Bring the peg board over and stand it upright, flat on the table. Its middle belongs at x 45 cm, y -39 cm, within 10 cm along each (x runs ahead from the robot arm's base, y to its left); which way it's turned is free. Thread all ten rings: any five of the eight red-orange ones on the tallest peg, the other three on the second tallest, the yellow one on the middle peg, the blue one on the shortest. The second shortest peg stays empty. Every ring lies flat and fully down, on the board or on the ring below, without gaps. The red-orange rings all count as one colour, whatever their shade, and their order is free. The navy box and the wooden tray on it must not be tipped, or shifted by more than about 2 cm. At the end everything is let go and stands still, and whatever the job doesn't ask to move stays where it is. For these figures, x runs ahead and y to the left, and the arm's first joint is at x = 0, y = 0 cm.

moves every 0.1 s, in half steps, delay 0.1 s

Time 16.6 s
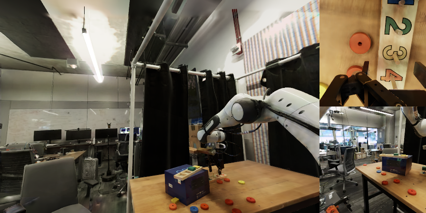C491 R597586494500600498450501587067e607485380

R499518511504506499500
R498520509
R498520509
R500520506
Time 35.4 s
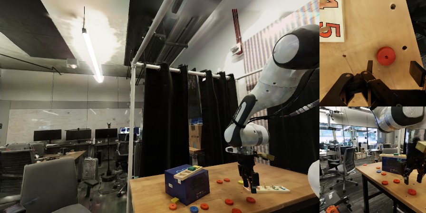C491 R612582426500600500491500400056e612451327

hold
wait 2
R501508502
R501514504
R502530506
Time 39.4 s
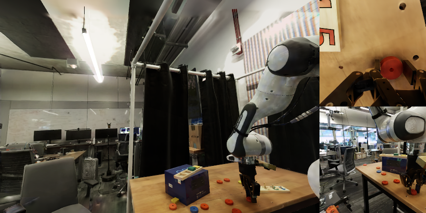C491 R613593427500600500491500400036e615453336

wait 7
R501488498
R501476498
R514452504
R524426510
R553410524
R575404536
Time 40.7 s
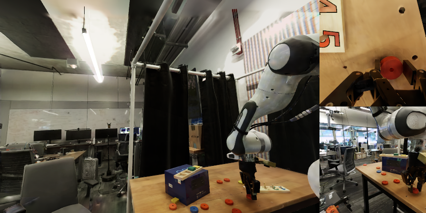C491 R615589428501600500489500401036e615453334

R585416542
R586432544497496505490
R577448542497496505490
R563468551497494505490
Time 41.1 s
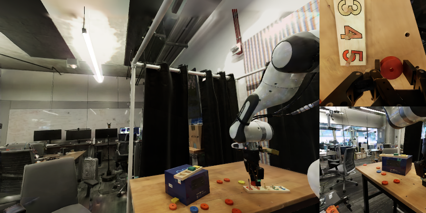C491 R629576435502600501488502401036e616452332

R550486558497494505490
R540498559495494506490
R530504547495494506490
R526512540495494504490
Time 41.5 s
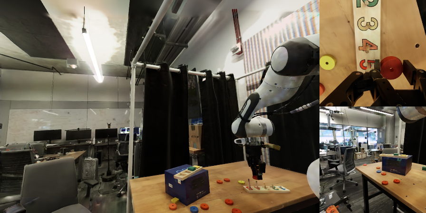C491 R635574442501600502488502401036e619453335

R523516535497494503490
R519516530496494501490
R516514527496494501490
R515512525498494501490
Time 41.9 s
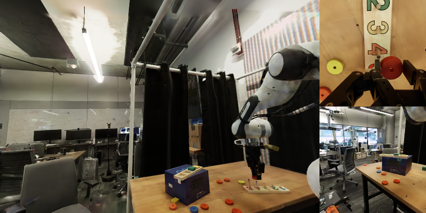C491 R636576446501600501488501401036e621455340

R515510523
R516512520
R518512518
R517512516
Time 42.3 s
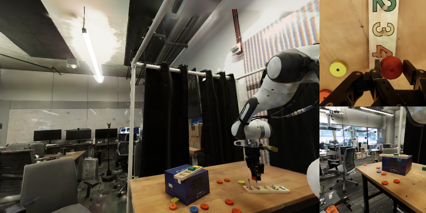C491 R637578448501600500489500401036e622456343

R515508514
R512504511
R512502511
R511500509
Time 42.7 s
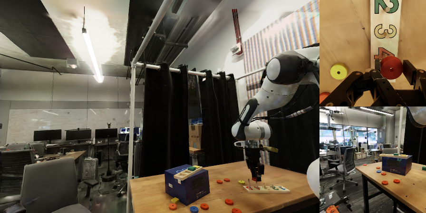C491 R638579448500600500489500401036e623457345

R511500509
R509500508
R504502505
hold
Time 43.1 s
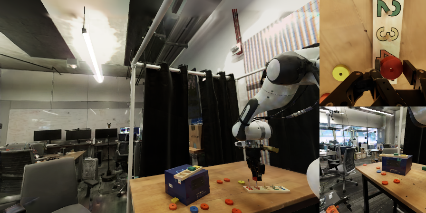C491 R639579449501600500489500401036e623457345

R496500501
R496500501
hold
hold
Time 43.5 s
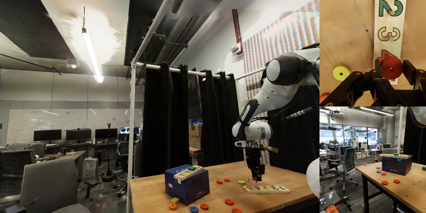C491 R639579449500600500491500400036e624457346

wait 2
R499502498
R499504498
R499506498
R499508498
R499508498
R499506498
R500504500
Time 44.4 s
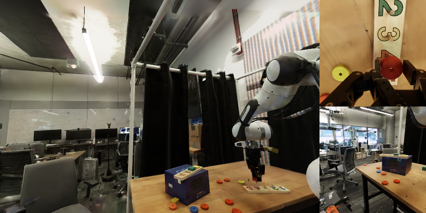C491 R639580449500600500490500400036e624457346

hold
hold
hold
hold
hold
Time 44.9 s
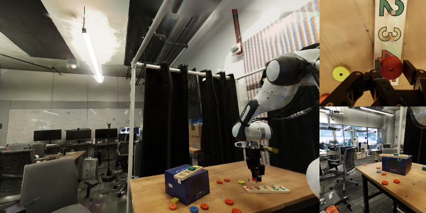C491 R639580449500600500490500400036e624457346

R499502496
R499502496
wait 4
R499504496
R499508496
R499508496
R499508496
R499508496
R499508496
R499508496
R499508496
R499508496
R499508496
R499504496
R499500496
R499496496
R499494496
R499494496
R499494496
R499496496
R499498496
R499498496
R499500496
R499500498
R499498498
R499498498
R499498498
R499498498
R499500498
R499498498
R499500498
R499500498
R499500498
R499498496
R501498496
hold
hold
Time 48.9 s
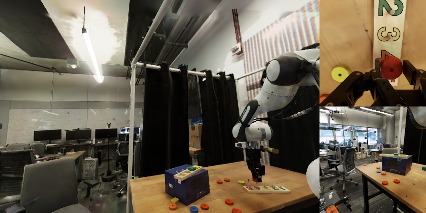C491 R639581449500600500491500400036e624457346

R500496500
R501496502
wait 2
R500502500
R500508500
R500508500
R500508500
R501506502
R501506502
R501506502
R501506502
R501506502
R501504504
R499504504
R499504504
R499504504
R499504504
R501504504
R502502506
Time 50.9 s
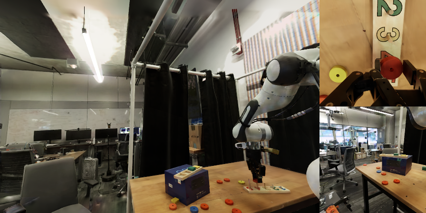C491 R639581448500600500491500400036e624457346

R502500506
R501500504
hold
hold
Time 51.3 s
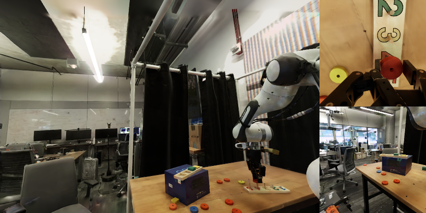C491 R639581449500600500490500400036e624457346

hold
R499510502
R499520504
R499532502
R501542502
R500538500
R499532498
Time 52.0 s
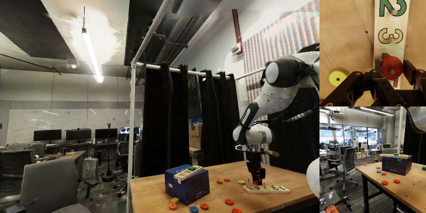C491 R639585449500600500490500400036e625458348

R499522496
R499514496
R499508496
R499506496
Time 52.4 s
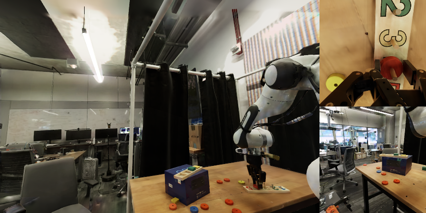C491 R639589450500600500490500400036e626460351

R500504494
R500502494
R500502494500500500518
R498502494500500500518
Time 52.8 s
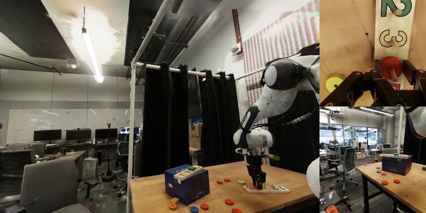C491 R639590450500600500490500400036e626460351

R498502494500500500518
R498502494500500500512
R499500496
hold
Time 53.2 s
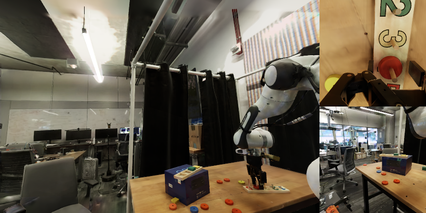C491 R639590449500600500490500400054e625460351

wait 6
R499484498
R499472498
R493438506
R487410514
R468396534
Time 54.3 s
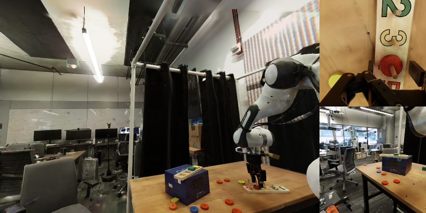C491 R639586450501600502491502400054e625459349

R451394554495500504500
R437430568495502506500
R431470576493502506500
R436502575493502506500
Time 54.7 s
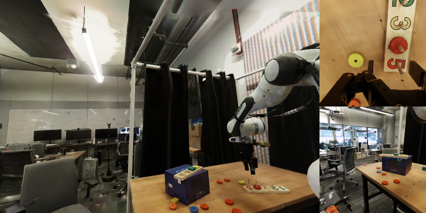C491 R634572457502600503491503401054e622458347

R442528579492500507500
R447542582491500505500
R448548586492500502500
R460538570492500502500
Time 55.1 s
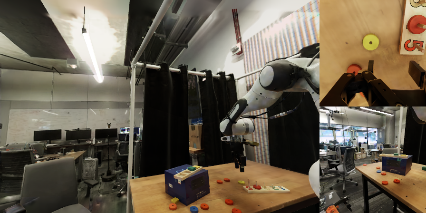C491 R623574469501600503490503401054e622462355

R463534565492500502500
R469528559492500502500
R473524556492500502500
R473524550492502502500
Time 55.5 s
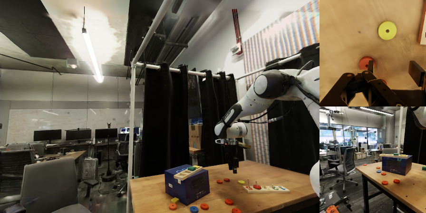C491 R618577476501600503490503400054e622467363

R477524542492502502500
R481522535494500502500
R486518529494500502500
R490516524494500502500
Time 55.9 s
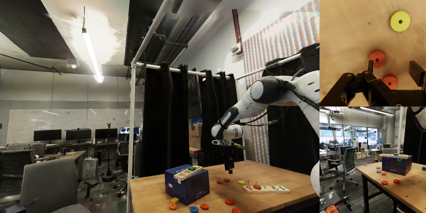C491 R615579481501600503490503401054e621470367

R490514522494500502500
R492514521492500502500
R489516520492500502500
R492514517492502502500
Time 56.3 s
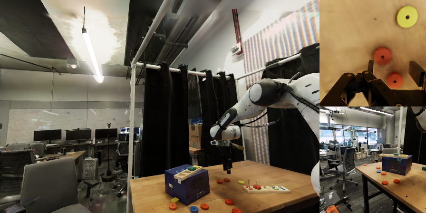C491 R613580484500600503490503400054e621472370

R495514512494502502500
R498512509494500502500
R502510506494500500500
R501508504494500500500
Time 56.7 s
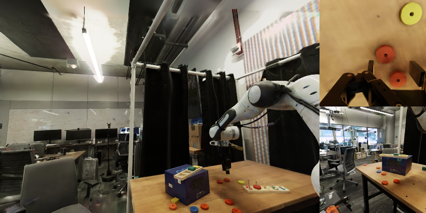C491 R612581485500600503490503401054e621474371

R501508504494500502500
R499508504
R499506504
R501504502
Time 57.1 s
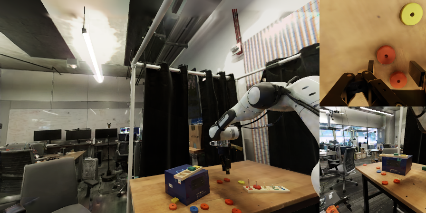C491 R612582485500600501490501401054e621475372

hold
hold
R503498497
R501498498
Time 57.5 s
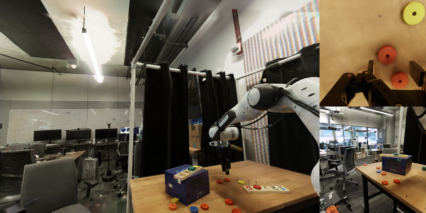C491 R612582486499600500490500401054e621476373

R501498496
R499498496
R499498496
hold
R501498496
R501498496
R501498496
R501498496
R501498496
R501498496
R501498496
R501498496
hold
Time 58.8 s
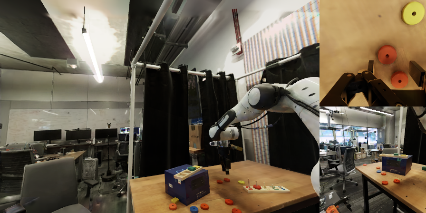C491 R612582486499600500490500401054e622476373

hold
hold
hold
hold
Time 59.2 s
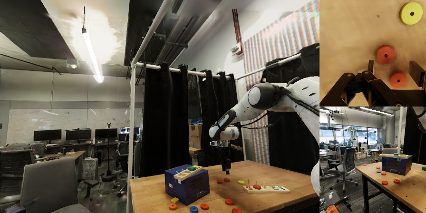C491 R612582485499600500490500401054e622475372

hold
R503510503
R504516505
R504530507
R505540509
R504544513
R503546516
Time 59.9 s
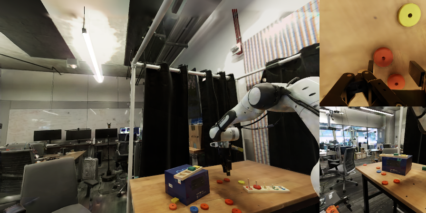C491 R613584484500600499490499401054e622475373

R501542518
R501538518
R499534519
R499526519
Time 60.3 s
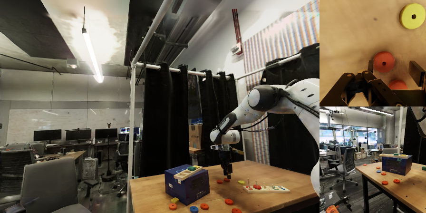C491 R613589484500600498490498401054e622477374

R499526519
R499526519
R499524517
R501524516
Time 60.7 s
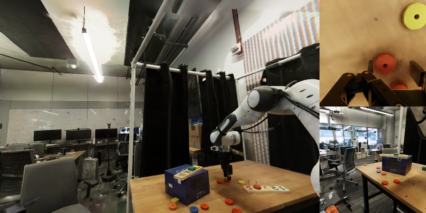C491 R613591484499600498490498400054e622478375

R501520516
R501518516
R499516517
R499514517
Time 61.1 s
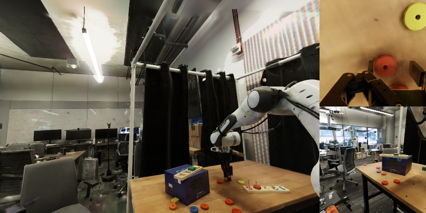C491 R613591484499600498490498401054e622478375

R499514517
R499514517
R500512515
R500510513
R499504511
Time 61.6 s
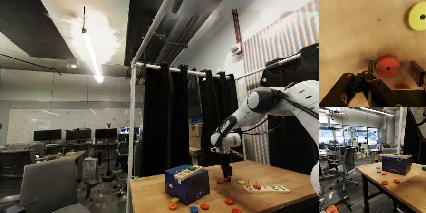C491 R613593485499600500490500400054e622479376

R498498509
R498496507
R499496504
hold
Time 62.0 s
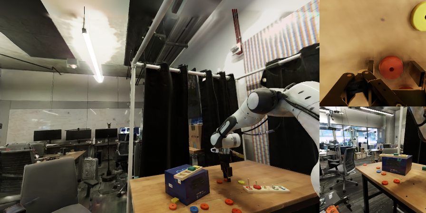C491 R613593486499600501490501400054e622479376

hold
hold
R499500496
R499500496
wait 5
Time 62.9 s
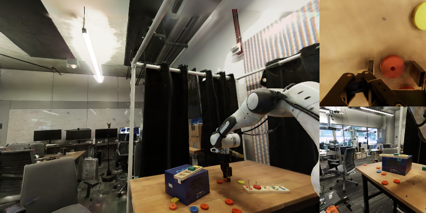C491 R613593486499600500490500400054e622480376

hold
hold
R500498500500500500460
R500500500500500500460
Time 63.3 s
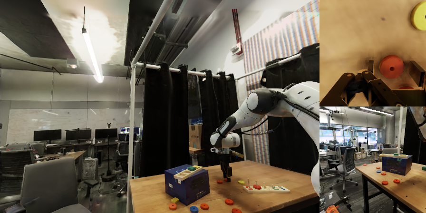C491 R613593486500600500490500400053e622480376

R500500500500500500460
R499500498500500500460
R499500498500500500464
R499500498500500500464
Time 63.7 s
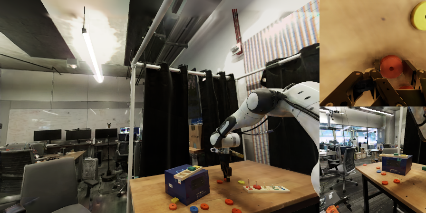C491 R613593486500600500490500400036e622480376

R499500498500500500464
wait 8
R499488498
R499476498
R509454487
R516432477
R530426454
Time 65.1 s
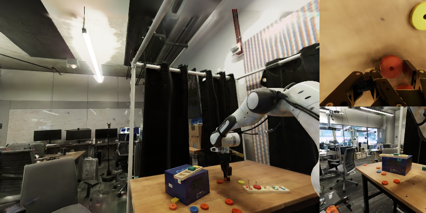C491 R613590486500600500490500400036e622478375

R545430433
R547444420
R548456409
R547462405
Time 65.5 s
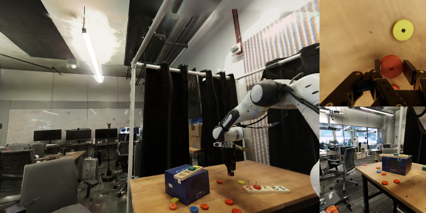C491 R621582479502600500489500401036e623471368

R547464405
R547462405
R546462407504498505490
R545462412506498505490
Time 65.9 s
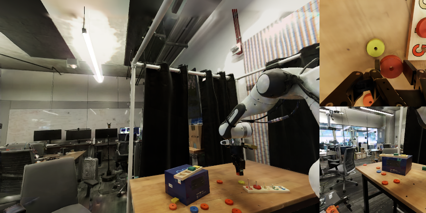C491 R628578468501600497489497401036e624465359

R529472435507498504490
R527482442507498504490
R525490449507498504490
R526496453507496504490
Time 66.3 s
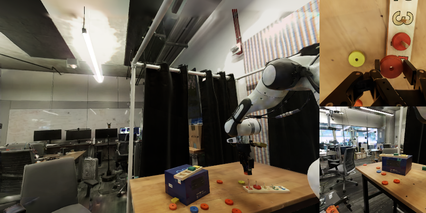C491 R633574457501600497489497401036e623460351

R521496465507496502490
R516502475507498502490
R510508483507498504490
R509512487509498504490
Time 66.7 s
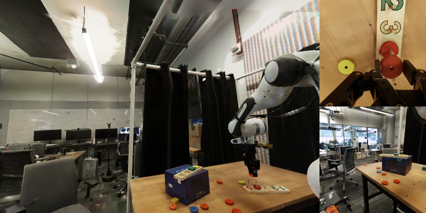C491 R637575452501600496489496401036e623458347

R507512490509498504490
R508510491507498504490
R506508492507496504490
R507508494507496504490
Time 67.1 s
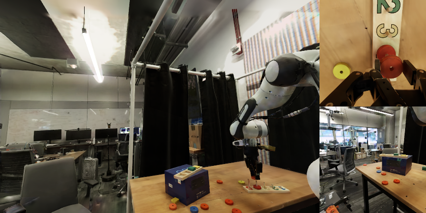C491 R638578449501600496489496401036e623458347

R505506496507498504490
R504502501507498504490
R501496504509498504490
R502494506509498504490
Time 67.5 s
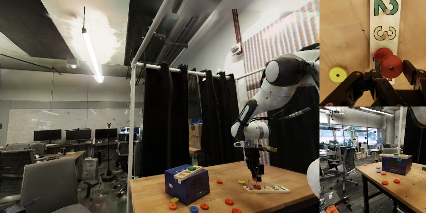C491 R638580448501600496489496401036e623458347

R501494504507498504490
R501494504507498502490
R501494502507498502490
R500494500
